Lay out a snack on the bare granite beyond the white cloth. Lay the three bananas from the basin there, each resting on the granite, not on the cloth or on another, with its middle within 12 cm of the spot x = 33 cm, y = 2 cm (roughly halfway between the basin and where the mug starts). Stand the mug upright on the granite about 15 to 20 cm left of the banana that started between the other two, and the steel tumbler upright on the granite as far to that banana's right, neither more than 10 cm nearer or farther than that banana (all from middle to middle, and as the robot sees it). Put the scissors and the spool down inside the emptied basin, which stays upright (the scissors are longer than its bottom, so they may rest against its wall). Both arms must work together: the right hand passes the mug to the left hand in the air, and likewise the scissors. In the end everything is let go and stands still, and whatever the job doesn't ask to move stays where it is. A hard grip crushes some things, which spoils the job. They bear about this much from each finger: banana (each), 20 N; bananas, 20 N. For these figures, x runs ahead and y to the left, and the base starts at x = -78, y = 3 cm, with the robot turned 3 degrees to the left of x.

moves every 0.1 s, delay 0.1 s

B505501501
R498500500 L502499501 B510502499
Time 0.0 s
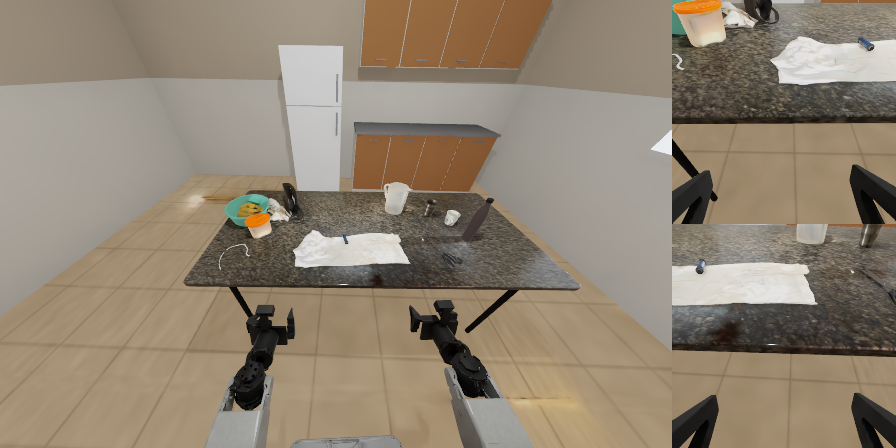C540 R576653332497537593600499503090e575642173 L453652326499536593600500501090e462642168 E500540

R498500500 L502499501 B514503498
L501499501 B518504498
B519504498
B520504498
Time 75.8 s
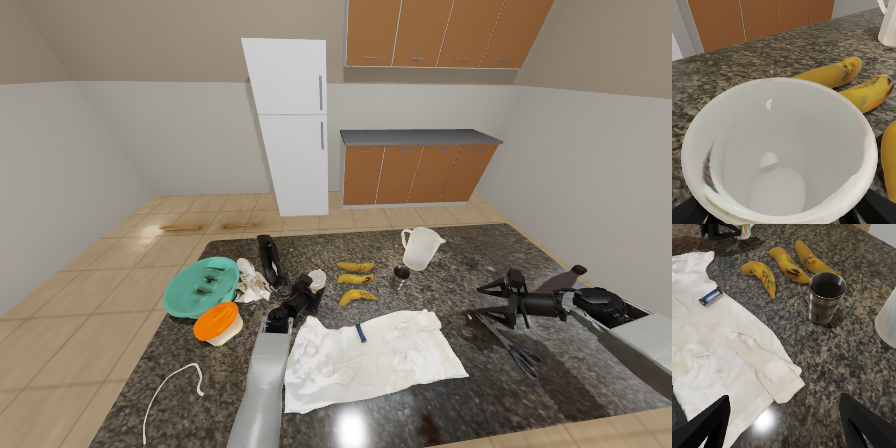C541 R610636319430560539551503586073e664598191 L484673355548533581586500449065e465657203 E500540

R515507493499505500500 L500511501500495499500
R516505494499505499500 L500508503501494500500e498500497
R518505495499505498500 L500510503501495500500e495500497
R513508493498504499500e487515491 L501509500501497500500
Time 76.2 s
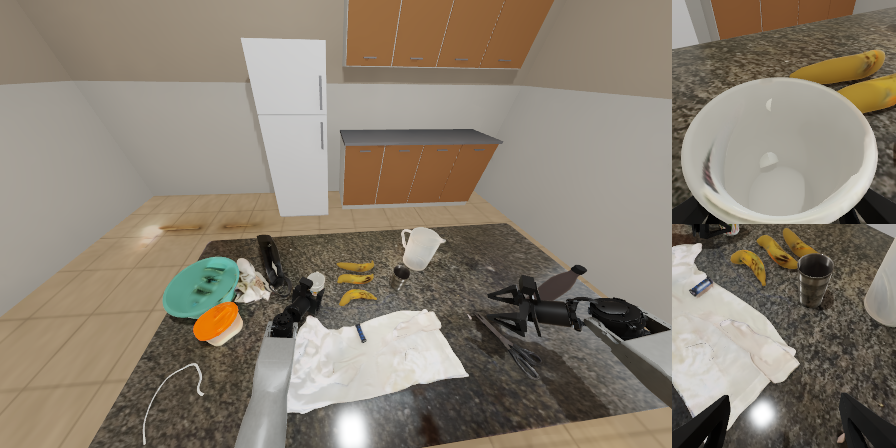C541 R616637317433560543556503583073e660603185 L484677356541532585590499457065e468657201 E500540

R510509494498503500500e485519492 L498508500500497500500
R508505496499503501500 L497505501501496500500e495500498
R508503498499503500500 L501505501e492500499
R507503497499503499500 L501505500501499500500
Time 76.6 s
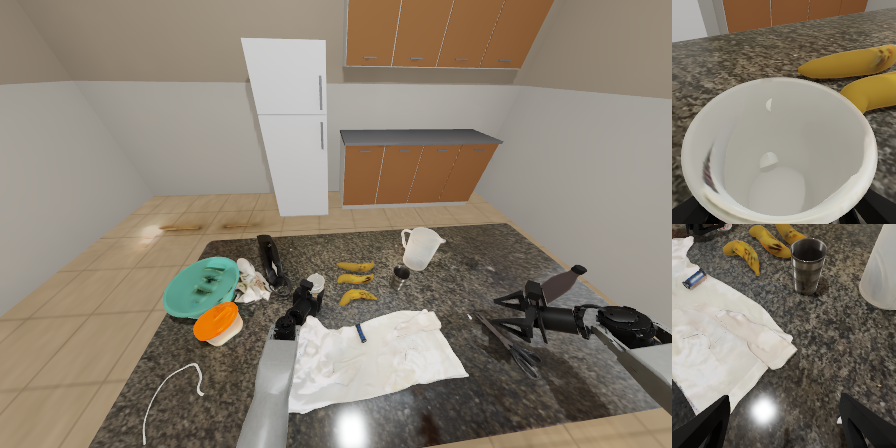C541 R620640315435561545559504580073e656607182 L483680356536532587592499462065e467657200 E500540

R509503497499503499500e491511496 L498505501500498501500
R507505496e489514497 L499504501
R503503498 L499504500e494500499
L500503500e494500499
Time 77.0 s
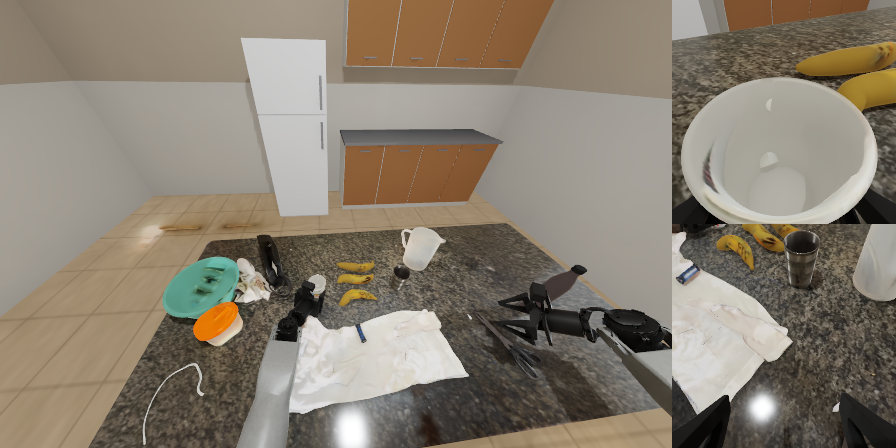C541 R623641314437563546561504579073e654610180 L483681356536532588593499462065e466657200 E500540

L498502500
L498502500
L499502500
hold
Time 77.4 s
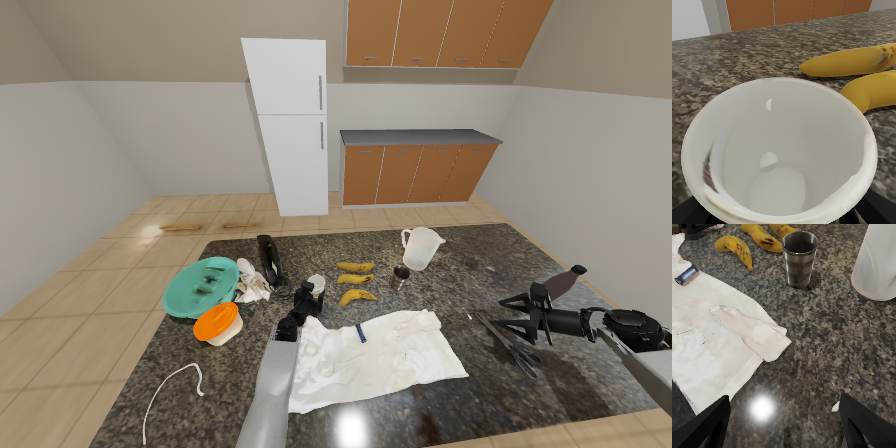C541 R623641314437562547562504578073e653610180 L483681357535532588593499463065e465657200 E500540

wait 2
R502501499500501499500 L500499500500499500522
R504502499 L500499500500499500522
R505503497500502500500 L500500500500499500515
R506504497500502500500e491509496 L501500500
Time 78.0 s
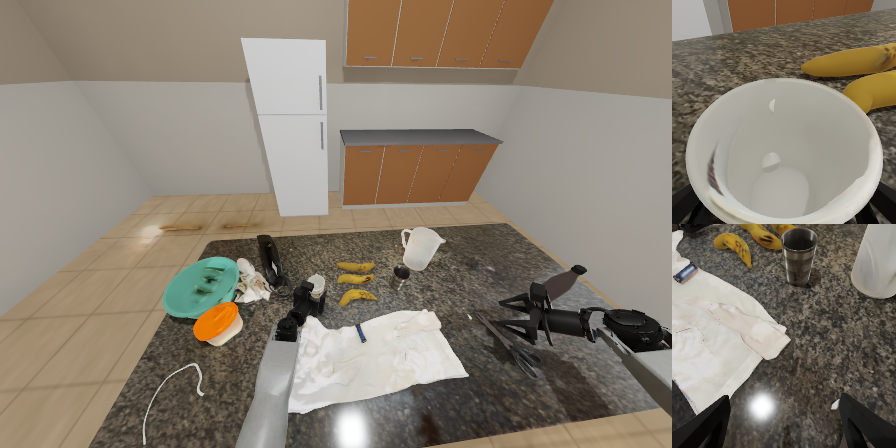C541 R624642314438563546562504578073e653611180 L482681357534532588593499464084e465657200 E500540

R509506496500503499495e488512494 L496495491e488499491
R511507495500504500495 L493490482e484498482
R511505496500505500500 L489486472
R513507495500505499500 L486489466
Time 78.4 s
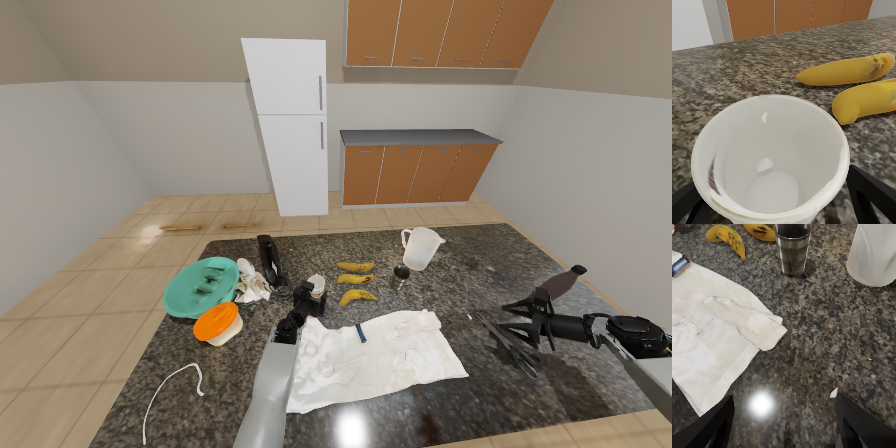C541 R627644312440564548565504576068e650614178 L482677354535530589593500464085e462656196 E500540

R511506496500504499500 L488491468
R513510493499504499500e488510493 L500489468497505502500
R516511493499505499500e485512493 L509489466495509504500
R518512492499507500500 L514489471495512507500
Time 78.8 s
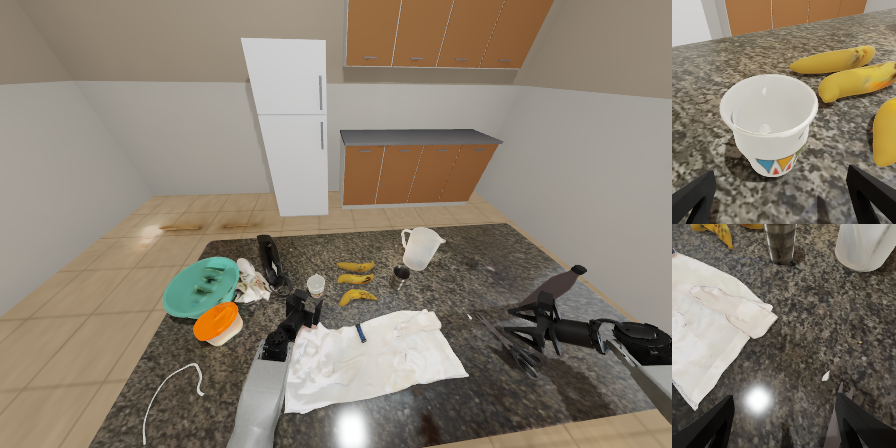C541 R632648311444566551569503572068e647615176 L480673342537534587592500461085e458655186 E500540

R517510493500507500500 L520493475493515509500
R518510492500506498500 L523495478492516509500
R518511491499506498500 L519493482493515509500
R517513491499506499500e485511493 L521490484494515509500
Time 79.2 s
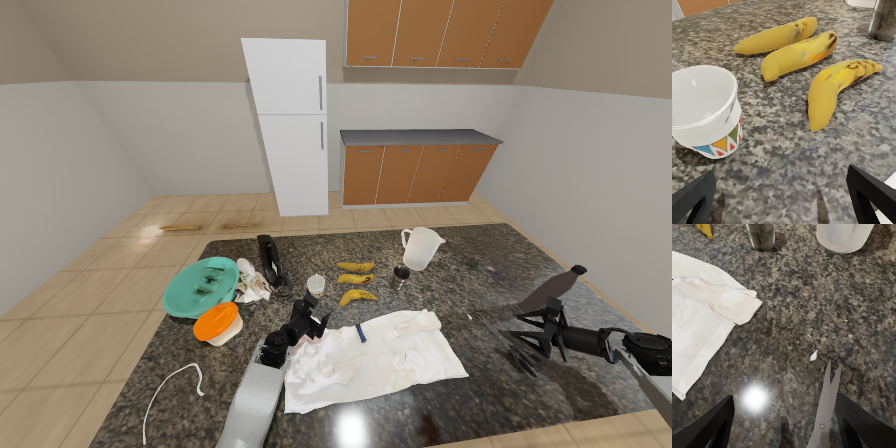C541 R638650309449566554574502567068e644618173 L488671332548546575583503445085e448653184 E500540

R518512492500506499500e483513495 L521491485494516509500
R517512492500507500500 L522491484494516509500
R517511492500506499500 L519491485494515510500
R519510492500506498500 L520491485495515509500
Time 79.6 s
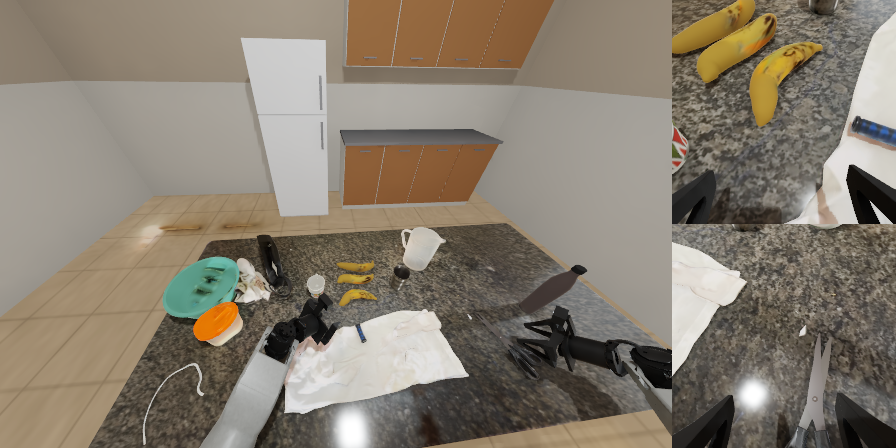C541 R644656306454568557579502561068e639621171 L498669325558558557568504427085e435652191 E500540

R519511492500506498500e488509496 L520491486495516509500
R516511492499506499495e486511497 L518492487495514509500
R513510493500505500495 L514491491496511508500
R510505496500504500500 L511492494497509506500
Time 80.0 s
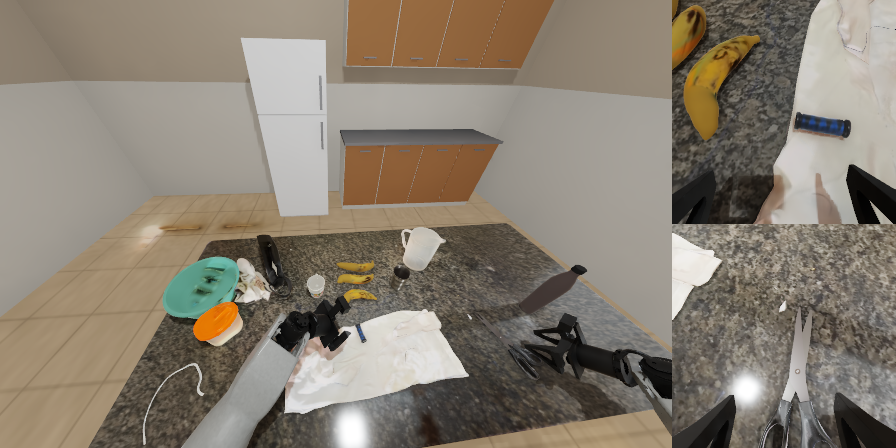C541 R652661303461570560584501554064e636623169 L509667317561571536548503412085e424650204 E500540

R508501498 L506495498498505503500e500499514
R506502498 L504496499499504503500e503501510
R507503497500502499500e492507501 L506498496498504503500
R507503497e490508501 L509497493497505502500
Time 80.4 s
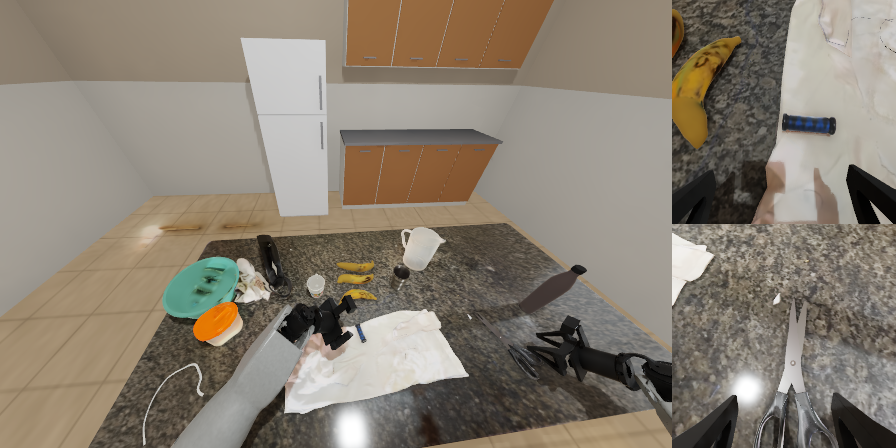C541 R655663302463571560586501552063e634624168 L511665315559576528540503409085e422649211 E500540

R504501499501502500500 L507495497499504502500
R504502498 L504497498499503502500
R505502498501502500500 L504498498498503502500e504501507
R506502497 L504498498498504502500e506502507
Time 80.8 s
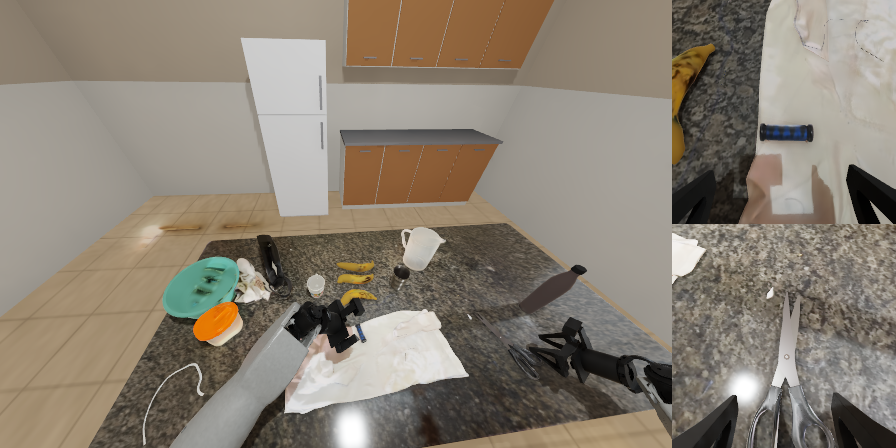C541 R656664301465571561587500550063e632626169 L515664312560577522535500406085e421648215 E500540

R504502498500502500500 L505498498
R503500499 L504497500
R502499500 L502498500
hold
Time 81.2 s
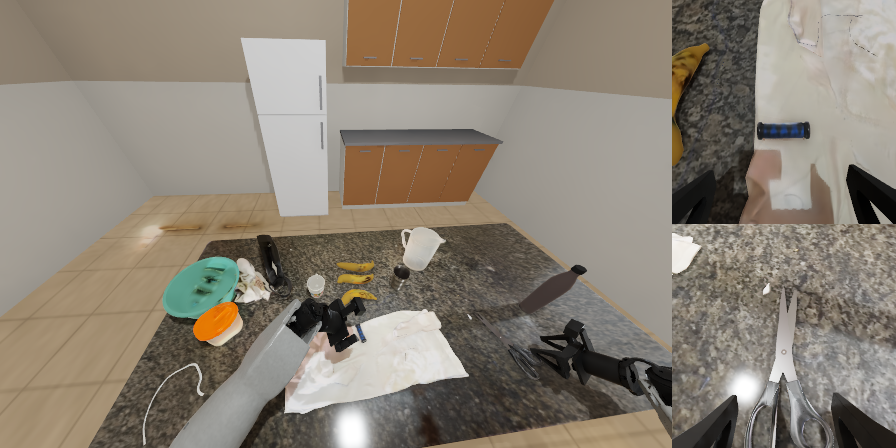C541 R657665301465571561587501549063e632626168 L515664312559579519532500405085e422649216 E500540

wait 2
R498508505501501499494 L506507501
R494518511501502500494 L511515502
R489527516501501501488 L515525503500500501495
R488529517501501501490 L516527503500500500495
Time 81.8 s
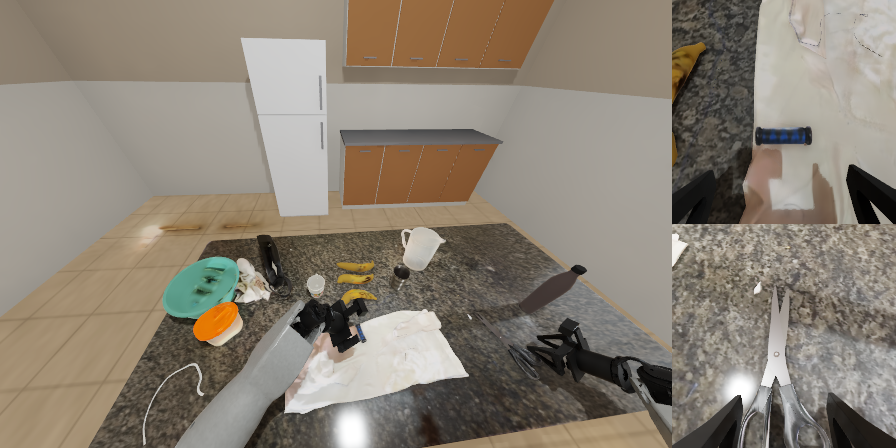C541 R657669303468571562589500546054e630628170 L518667313558579520532500405084e425650216 E500540

R492524517501501500494 L514524503e526509491
R495512511 L509514501e522508490
R496510509 L509512498
R496511509 L508513498
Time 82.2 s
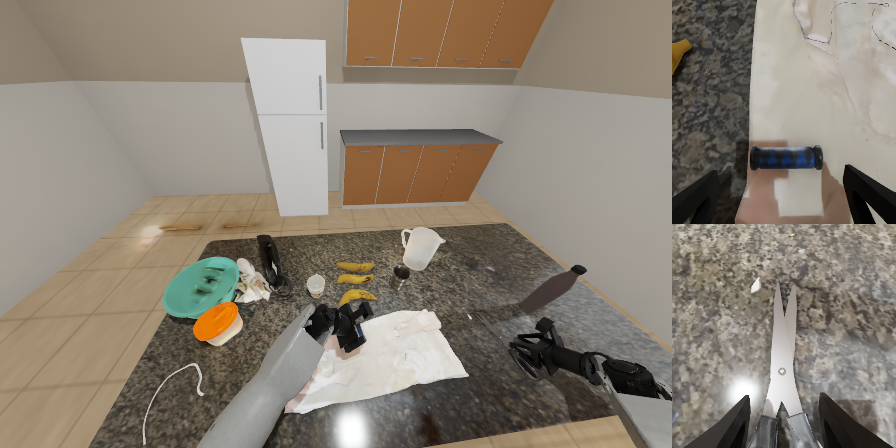C541 R653678308468571562589501545046e628632174 L522675314557579520532501405080e432652215 E500540

R496513509 L506514500
R494510508 L505513500e516504492
R497507507 L505509500e518505491
R498507506 L507508498
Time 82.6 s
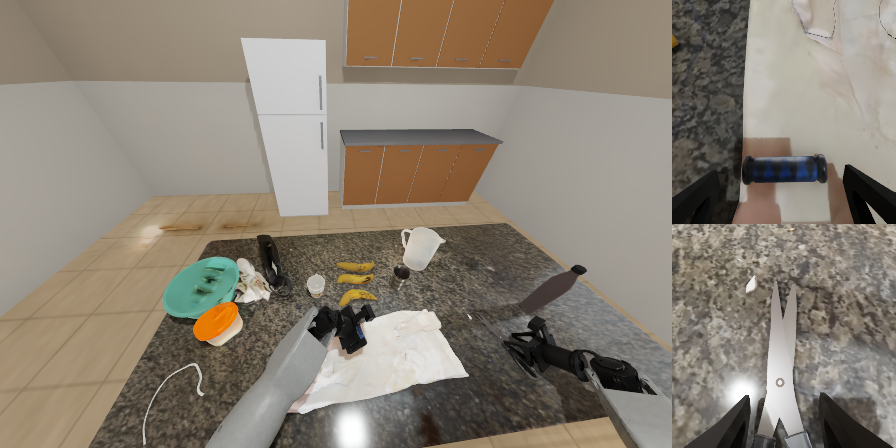C541 R653682310468571563590501545046e627634177 L524679315557579520532501405080e435653214 E500540

R497507505 L505508498
R497506505 L502508499
R497506505 L503508499e513503493
R497505504 L503506499e515503491
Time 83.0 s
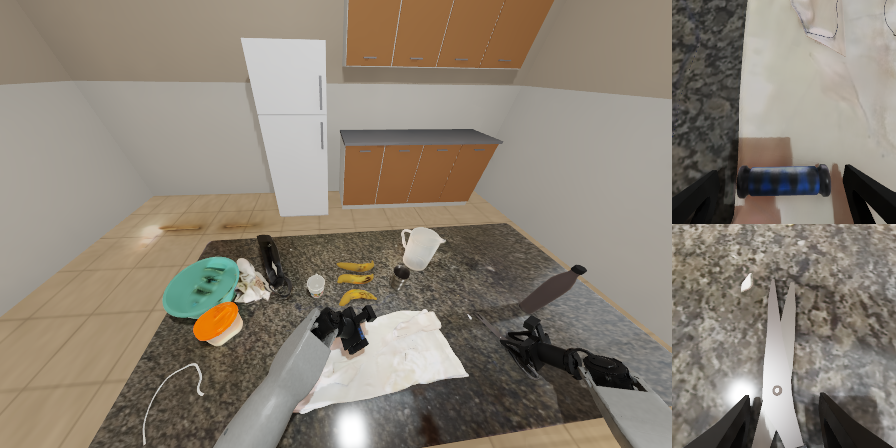C541 R652684312468571563590501544046e627635178 L526682315558579520532500405080e439654212 E500540

R497502503501499499494 L504504497499500500494
R498500501501499499494 L502502497499501500494
R498499501501499500488 L499501499500501500488
R498500501501499500488 L499501499500500500488
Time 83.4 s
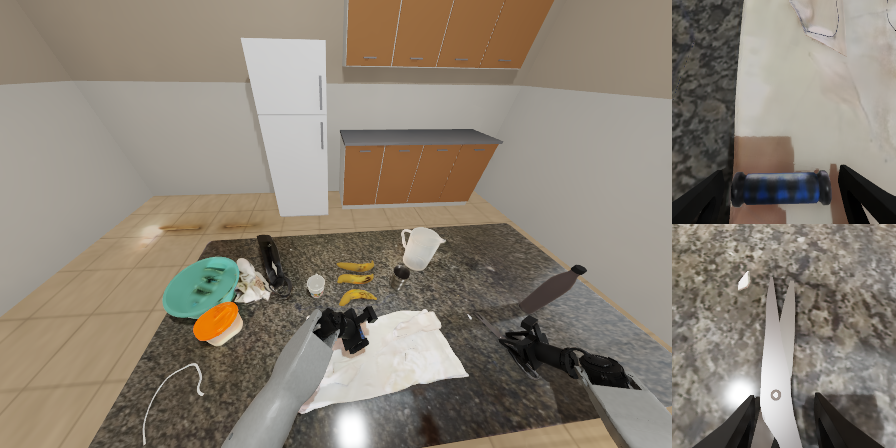C541 R652686313469571563590500544039e626635179 L527683315558579519532500405074e443655211 E500540

R498500501501499500488 L499501499500500500488
R498499500501499500488 L500500499500500500488
R499499500501499500488 L500501499500500500488
R499500500501500500488 L500500499500500500488
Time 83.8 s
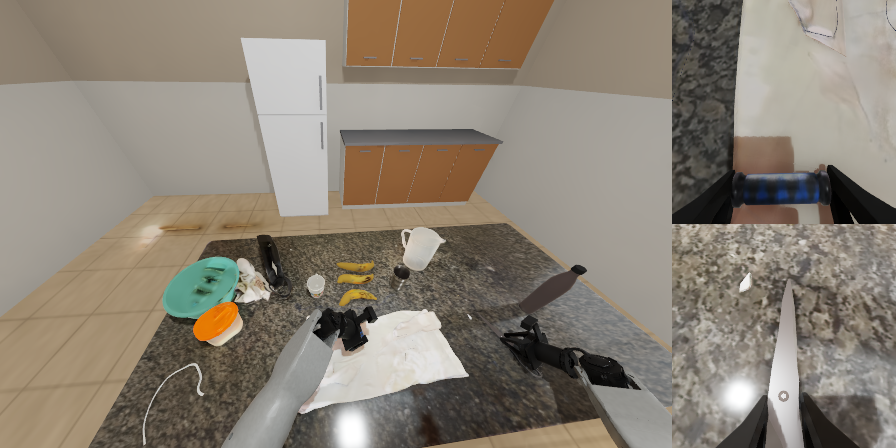C541 R652686313469571563589499545022e626635179 L527683315558579519531500405058e443655211 E500540

R500500500500500500494 L500500499500500500494
R500500500500500500494 L500500500500500500494
R500500500500500500494 L500500500500500500494
R500500500500500500504 L500500500500500500504
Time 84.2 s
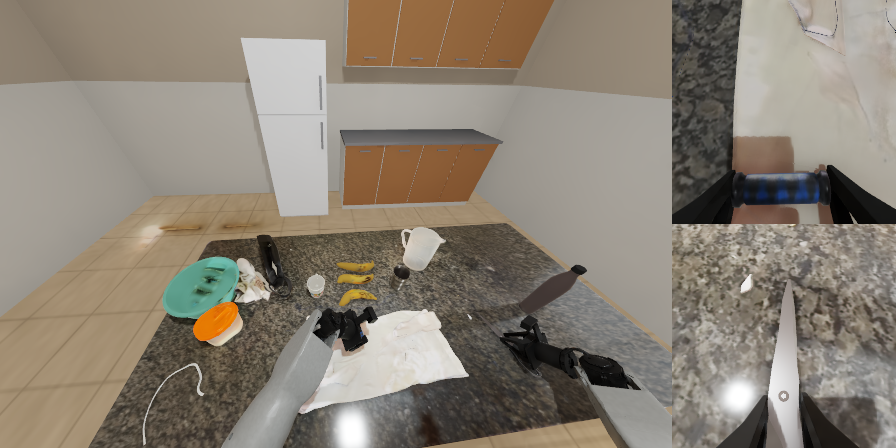C541 R651685313469571563589499545022e626635179 L527683315558579519531500405058e443655210 E500540

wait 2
R496491501 L495490501
R492481502 L491479503
R486467503 L484464506500500501500
R484458504 L476454511e487496517
R478456504 L467453515501500502500e485495518
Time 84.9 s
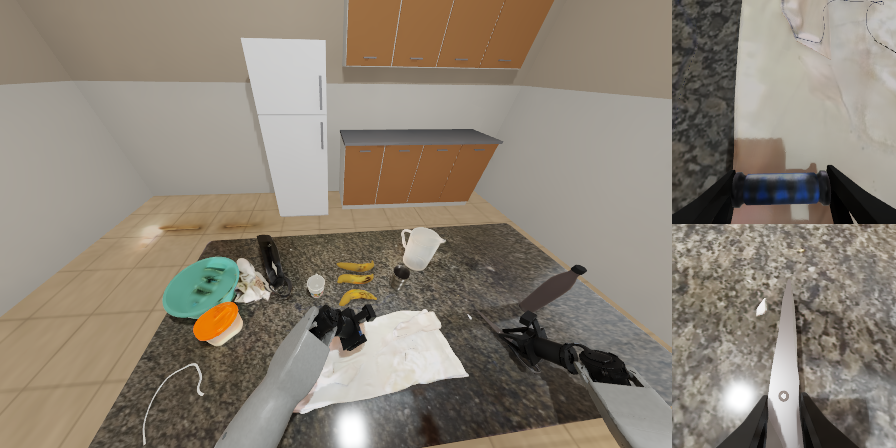C541 R647678314468570564589499546022e626635178 L523675314558580517530498405058e439654212 E500540

R471459505500499500500 L462458515
R468469504500496501500 L461473511501500502500
R470478504500494501500 L462483510
R474484503499494500500 L466489508500500502500e488496502
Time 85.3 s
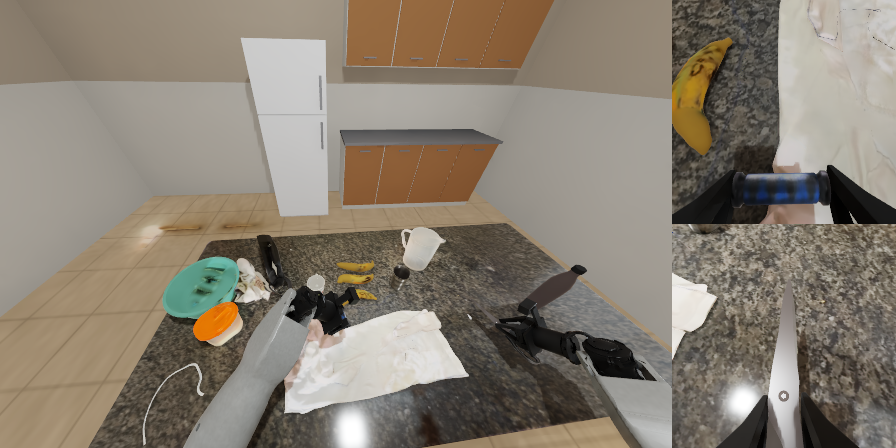C541 R636663316466569563587498549022e627634177 L509661319557580518531500405058e432652217 E500540

R472486504499494500500 L466490507e490496501
R469485505499493500500 L464491509500500502500
R470487504499494500500 L467492505
R470487504499494499500 L464492506
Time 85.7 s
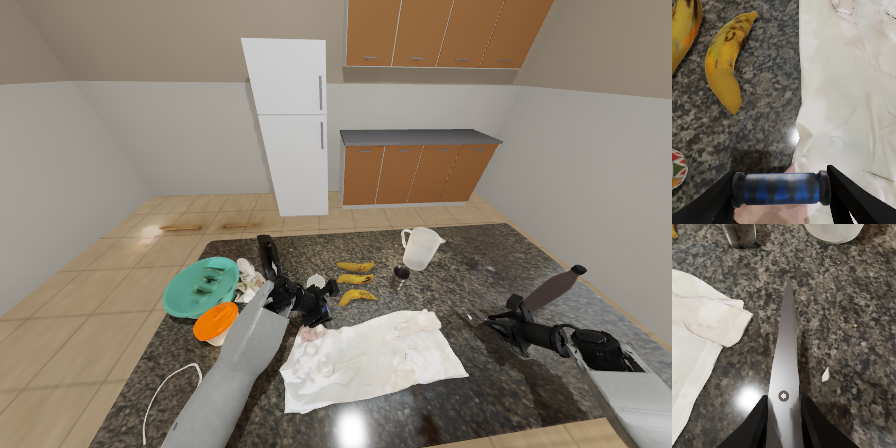C541 R626659316461570560583499556022e629633178 L496658322555581518532500405058e427650218 E500540

R470486506500494499500e511495507 L464492508500500501500
R470486506500494500500 L464492508
R471486505500494500500 L465493506500500502500
R471486506500494500500 L465493506
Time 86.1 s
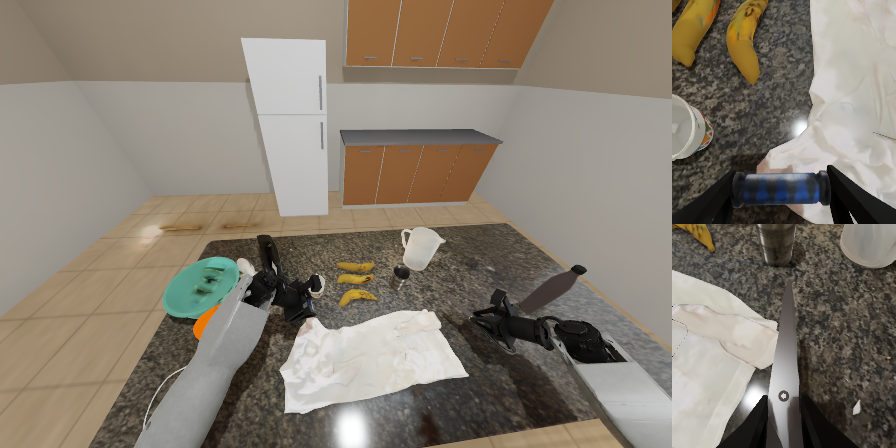C541 R612655317455570555577500564022e632632180 L481654323554582518531500405058e418646218 E500540

R470487506500494500500 L464493506499500502500e468483504
R471487506500494499500 L464493507e465480505
R470487506499493499500e512496516 L459493510
R470487506499493499500 L462492511500500502500
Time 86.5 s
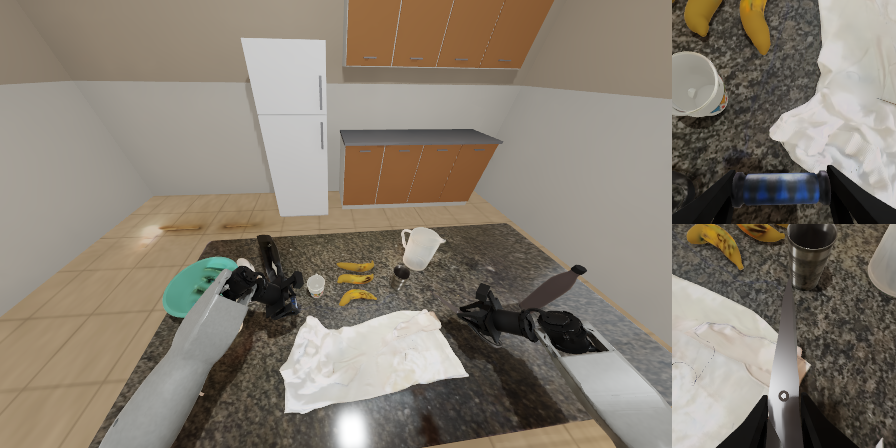C541 R601651319451570552572500569022e633632184 L470652324554583516530499405058e409642218 E500540

R471487507500494499500 L464492510e473480505
R470488506500494500500 L465493510500500502500e469477505
R470490506500494500500 L461494510500500503500
R471490507500494500500 L461494512
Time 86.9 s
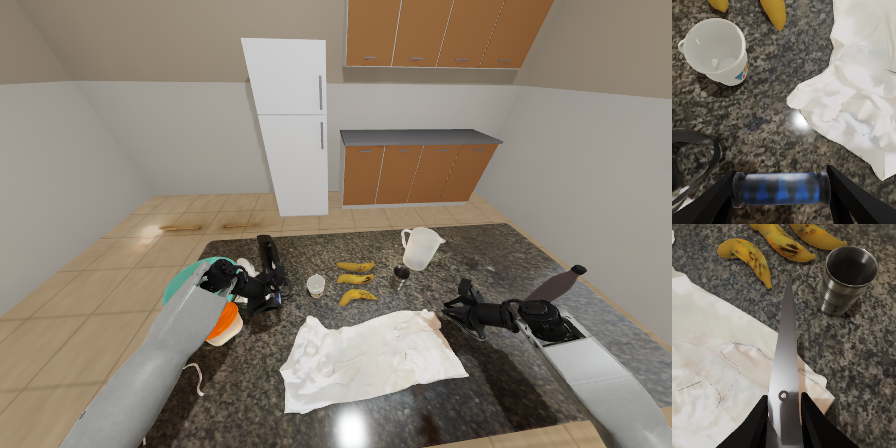C541 R586648320445570545564500577022e636632192 L454650327552584515530499405058e398634219 E500540

R471489508500494499500 L462494512500500501500e475478504
R470490507500494499500e509497524 L465495511e473475505
R471490508501494499500e509497524 L460495512500500503500
R471491508501494499500 L461496513
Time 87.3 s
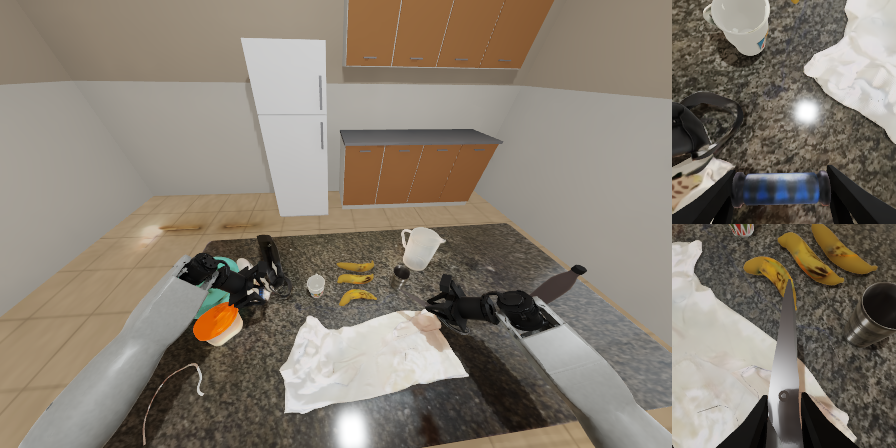C541 R573646321441570540556500583022e637633200 L440649330551585515530499405058e390627219 E500540

R472492508500495499500 L464495513
R470492508500495500500 L465497513500500501500e479475506
R470493509500494500500 L463497513e476471507
R471493509500494500500 L458495515500500503500
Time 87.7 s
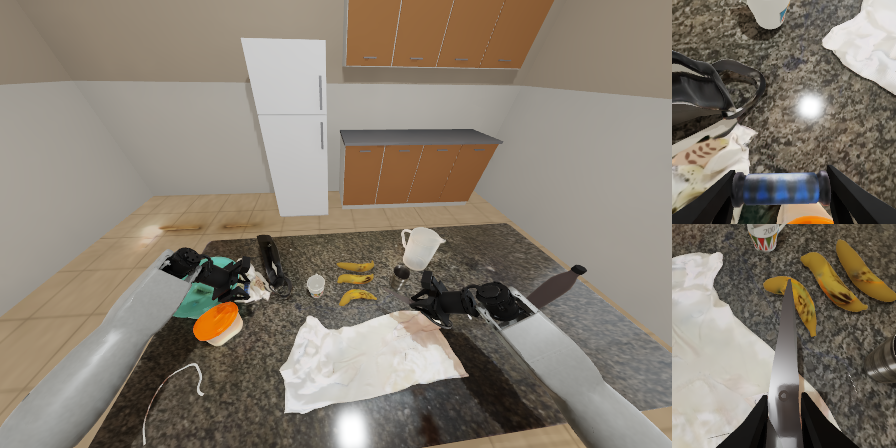C541 R560644323438570534548500588022e637633209 L427648334551585515529499404058e384622221 E500540

R471494510500495499500 L459496515
R471495510501495499500 L463495515500499502500
R470496510501495500500e496501529 L465496514e487479509
R470496509500495500500e495501529 L464496514e485476509
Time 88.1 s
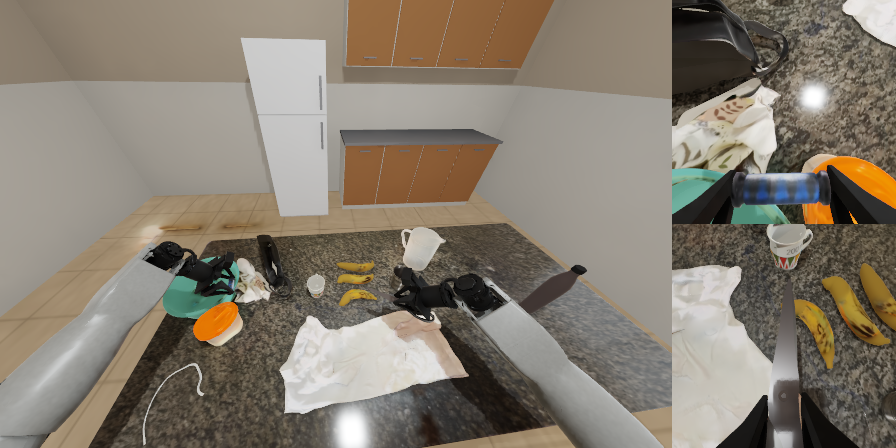C541 R548643324435571529541500591022e635635218 L413648338548586515530499405058e380615223 E500540

R471495510500494500500 L459494514500500502500
R472494511500495500500 L460494515
R471495512501495500500 L463494516
R468496509500494500500 L463496516501499502500e494484513
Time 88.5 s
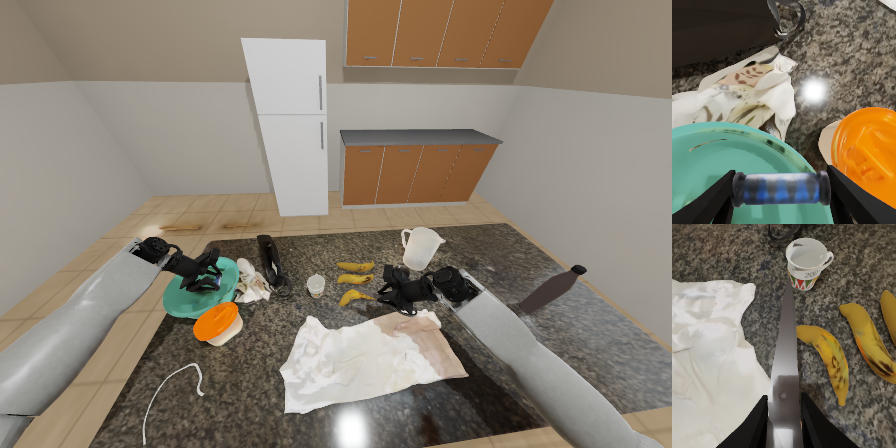C541 R534643326433570523532500595022e631636230 L398648343548587513529499404058e375608227 E500540

R469496508500494500500 L465498514e493482513
R469494511501495500500 L465502514
R468495511500495500500 L465508515501500501500
R469495509500494500500 L470512515
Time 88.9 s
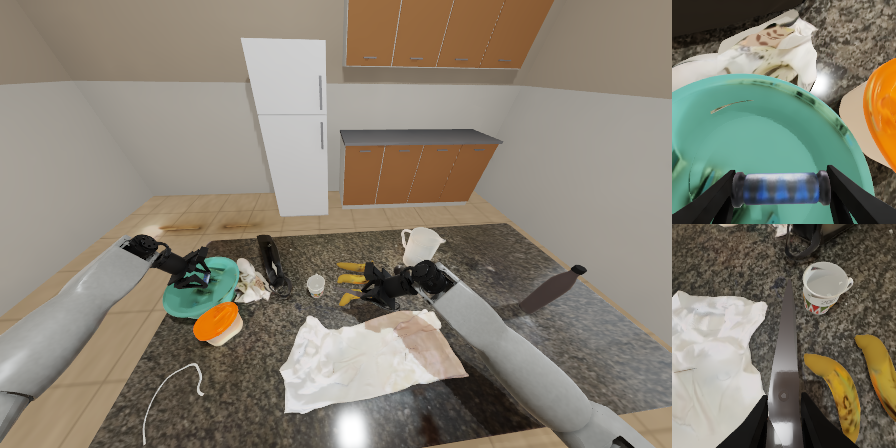C541 R523643328431570517524500597022e626638239 L386651346546588513529499404058e374604231 E500540

R469495509500494500500 L481520513
R468495511500495500500 L491530509500500500500e506502513
R468495511500495500500 L493532508e506502512
R467494509501494500500 L493531506499500501500
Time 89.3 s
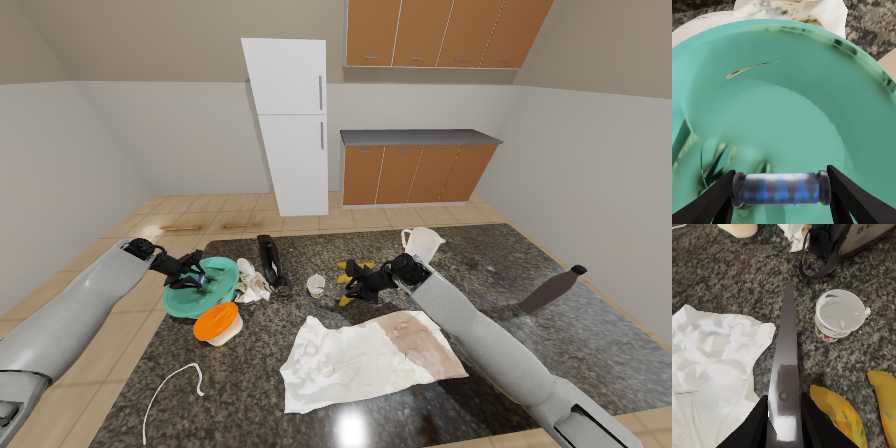C541 R508643330430571510514501599022e617638250 L376661349544589512528499404058e376606237 E500540

R468495509501494500500 L493527509
R471495509501494500500 L497527508
R480495507501496501500 L501518506
R484495507501497501500 L502517504
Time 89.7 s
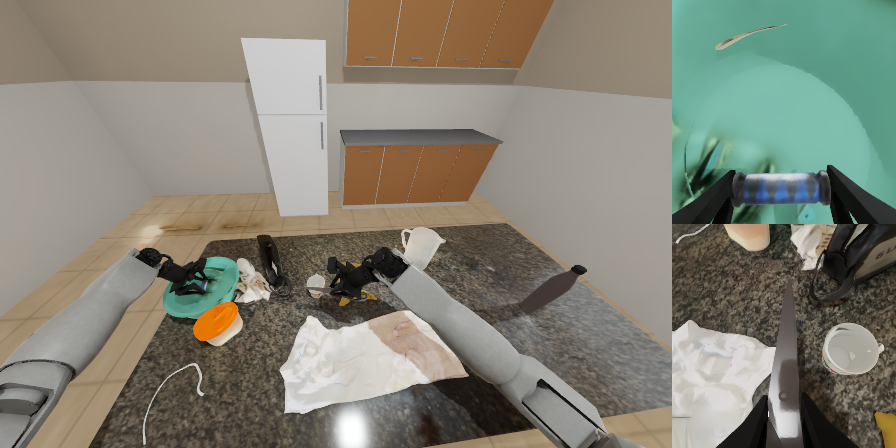C541 R496643332430571504506501600022e609638258 L373672351543589512529499404058e380608241 E500540

R486497506500498500500 L500515505501500501500
R486499505500497500500 L500513506
R486496504 L500510504
R490496503501498500500 L500509504
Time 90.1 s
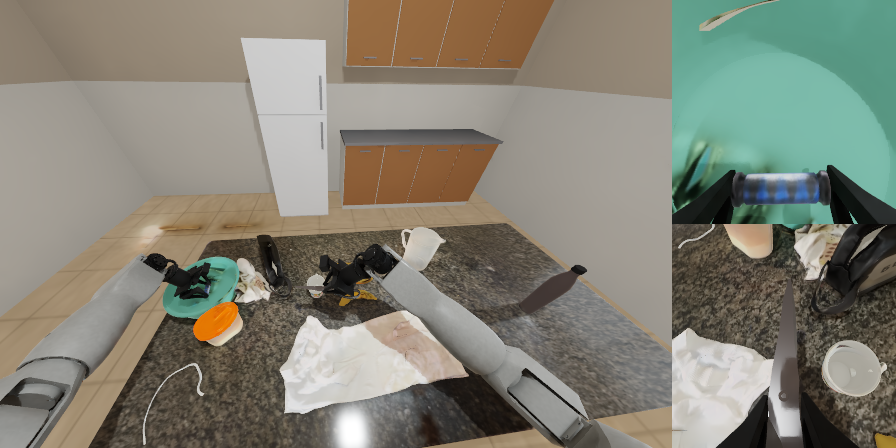C541 R492643333429571501503501600022e606638262 L372678351542590512529500404058e382610243 E500540

R492497503 L500507503
R493498502500498500500 L501506504
R493498503 L501505504
R493498503 L501505504
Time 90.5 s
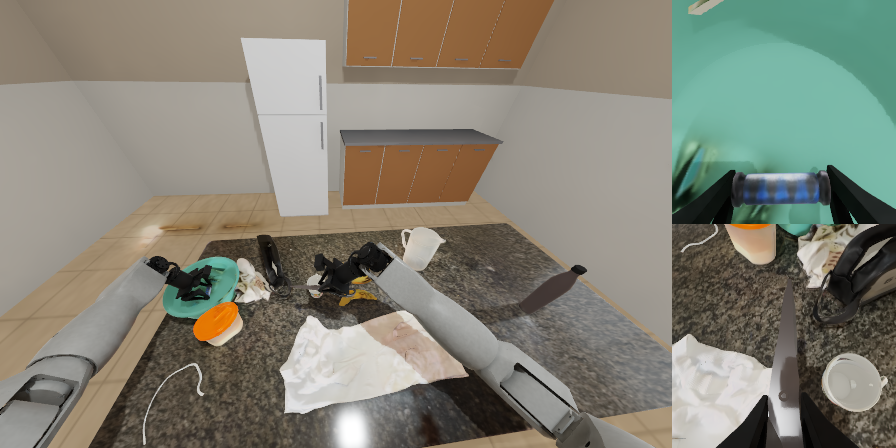C541 R488642333429571500500501600022e603637265 L372683351542590512529500404058e383612244 E500540

R493498503501499500500 L501505504
R496498502 L501502503
R499498502 L501500503
R500498501 L501500502
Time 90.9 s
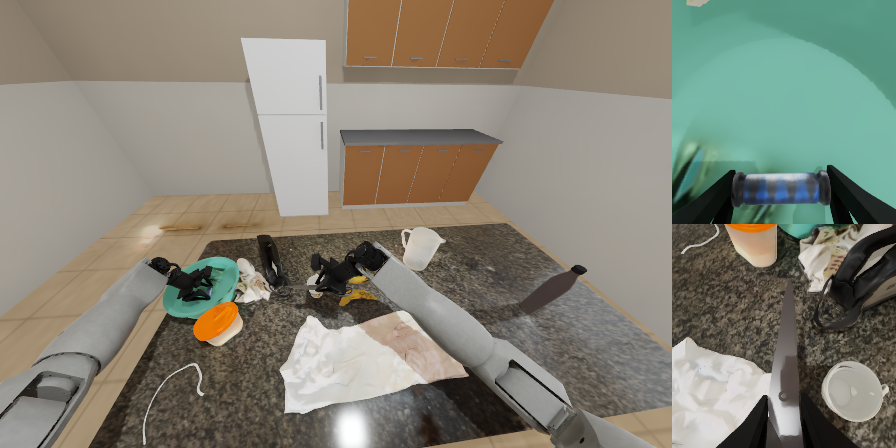C541 R486642334429571499499501600022e601637266 L372684352543590513529500404058e384612245 E500540

R501498501 L502500502
R501498501 L502500501
L502500501
hold
L501500501499500501516
L501500501499500501516
L501499501500500500511
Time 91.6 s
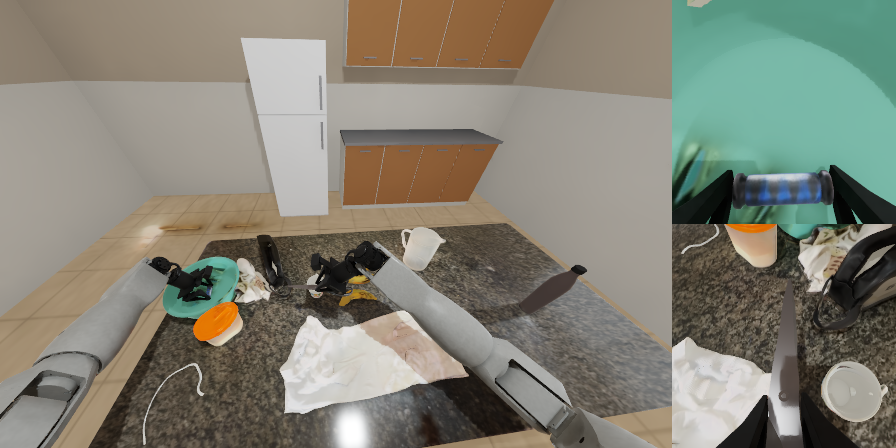C541 R486642334429571499499500600022e601637266 L372684352542590513529500404061e384612246 E500540

hold
L498488499
L497478500500501499500
L497463499500503497500
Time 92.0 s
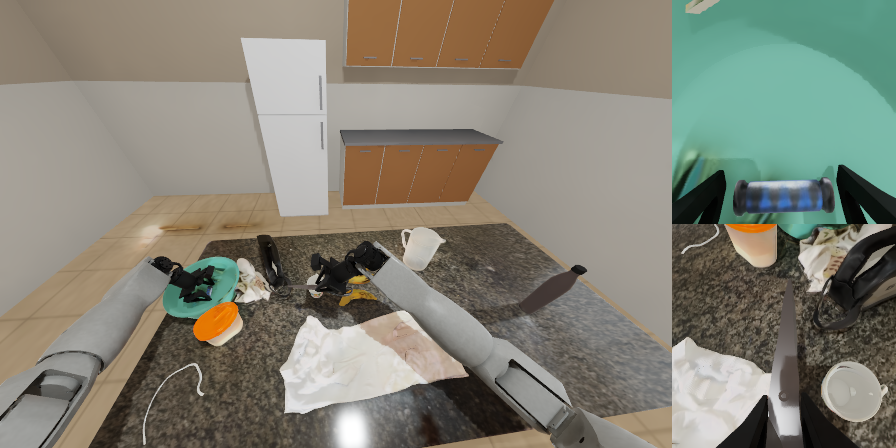C541 R486642334429571499499500600022e601637266 L373683352543590511528499404072e384612246 E500540

L492451500501503497500
L491443501501503497500
L494440502501503497500
L504444500501504497500
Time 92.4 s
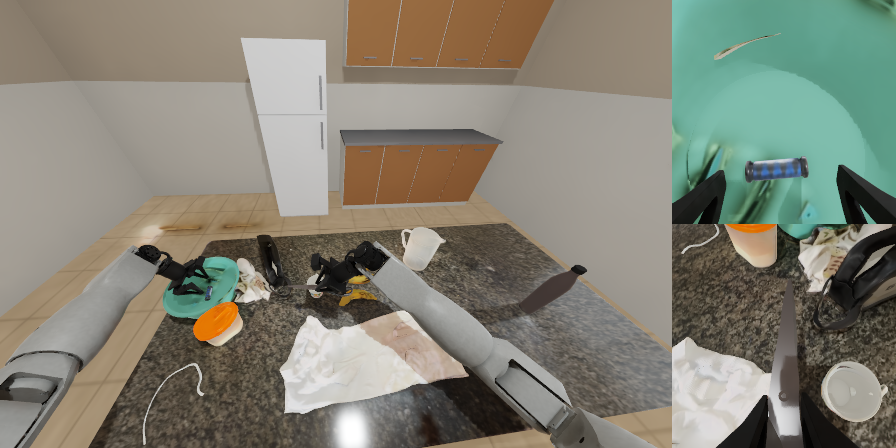C541 R486642334429571499499500600022e601637266 L373667351548587509523497403072e380607244 E500540

L513447497502504497500e480475490
L526457492501504497500e479476484
L531463487500503498500
L533473488500503498494
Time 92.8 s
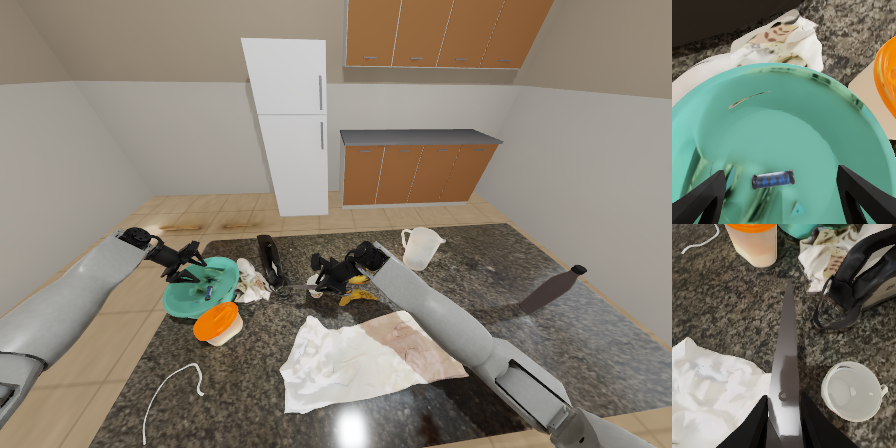C541 R486642334429571499499500600022e601637266 L380647351553584508518498402072e374599241 E500540

L533483487500504498494
L529488488500503498500e490488489
L529489488500502498500e490486490
L528484488500503499500
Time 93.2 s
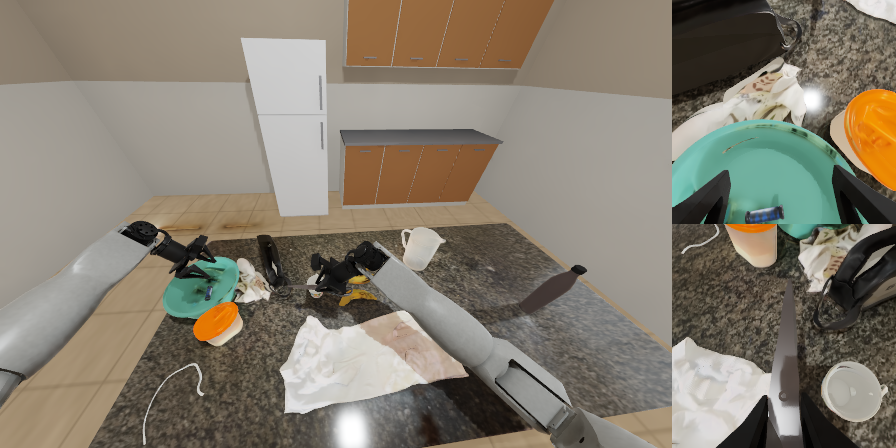C541 R486642334429571499499500600022e601637266 L395640348557582506514498401066e371596236 E500540

L526481491501503498500
L529484491500502498494
L532489490499502498494
L531490490500503498500
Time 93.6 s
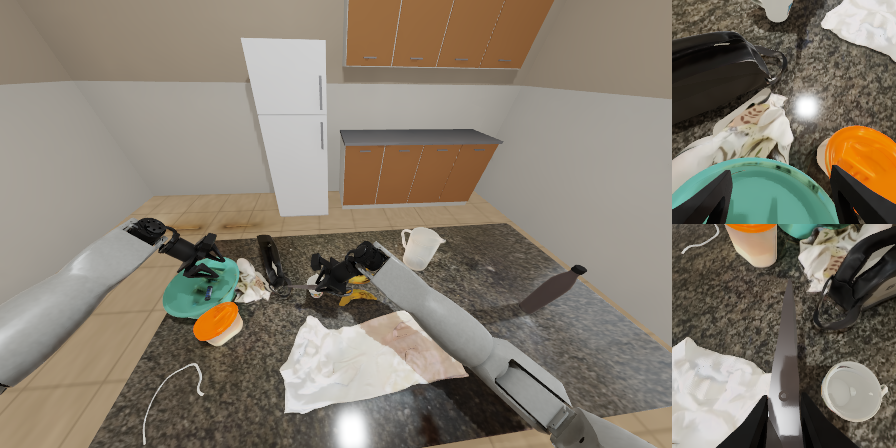C541 R486642334429571499499500600022e601637266 L405634345559581506511499401064e369594234 E500540

L533492491500503497500e496493498
L534493491500503497500e497493500
L531491491500503498500
L531488495501502498494
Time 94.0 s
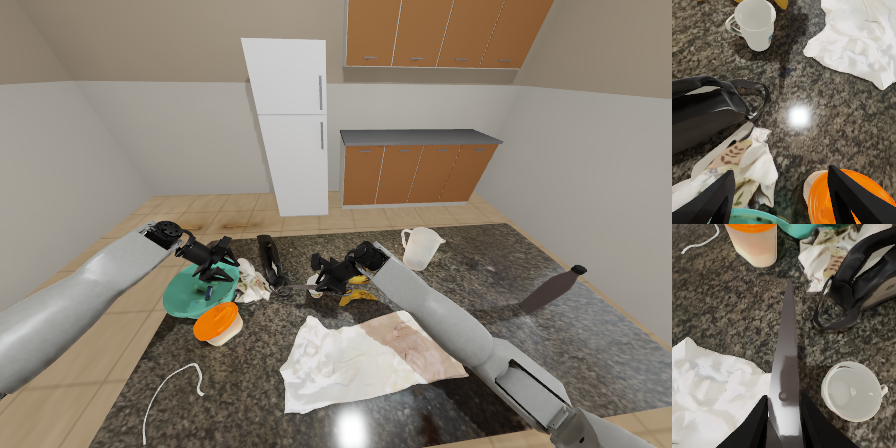C541 R486642334429571499499500600022e601637266 L420633341562578501506496400060e368593233 E500540

L535491495501502498494
L535494494501503498500
L537497494501504497500
L538499494500503497500
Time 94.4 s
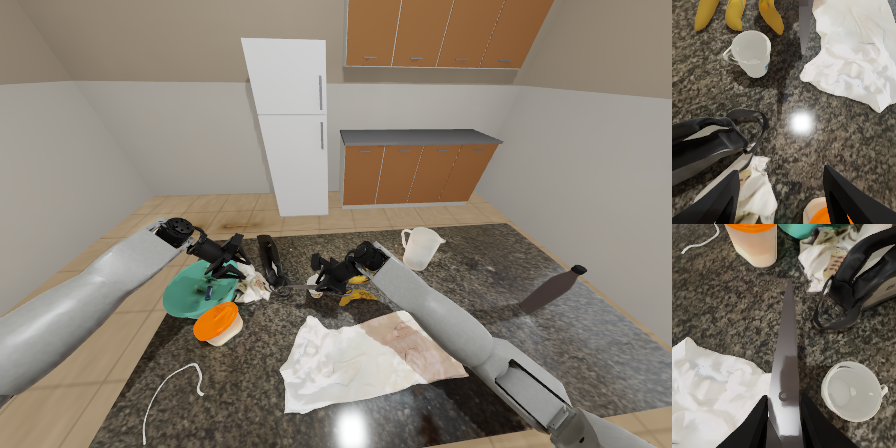C541 R486642334429571499499500600022e601637266 L432629339564577501504499400054e370595234 E500540

L536499495500503497500
L537498494500503497494
L536498495501502497494
L534498495501503497500
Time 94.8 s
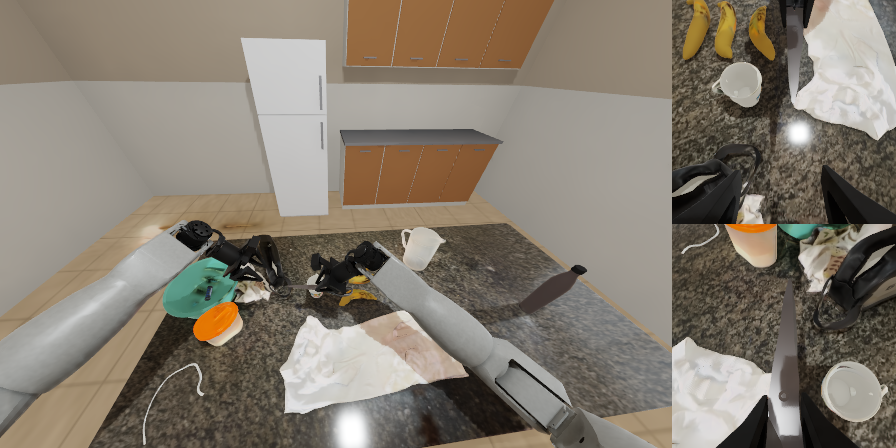C541 R486642334429571499499500600022e601637266 L444630338567574499501498400052e372599237 E500540

L522499497
L518499498
L516499499500501499500
L516498499
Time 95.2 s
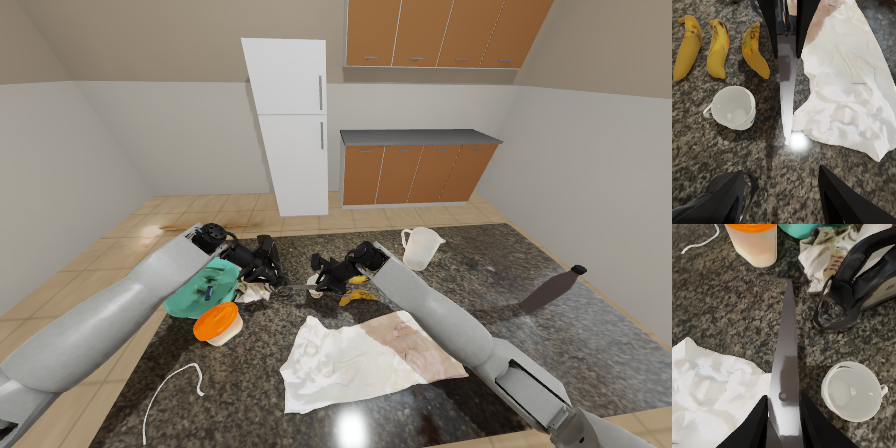C541 R486642334429571499499500600022e601637266 L455630336569573497498498400048e375603239 E500540

L515497499
L512499498501501499500
L509499499
L508499499
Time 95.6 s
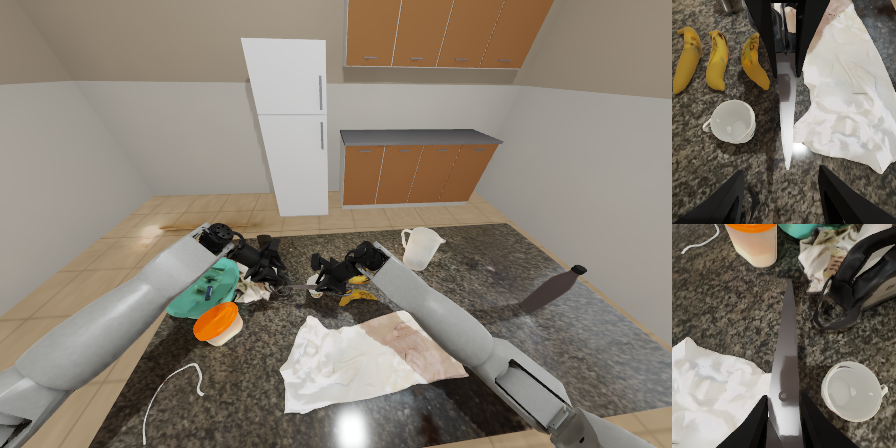C541 R486642334429571499499500600022e601637266 L460630336570572497497499400048e377605240 E500540

L508499499
L508500499500501500500
L507499499
L504498500
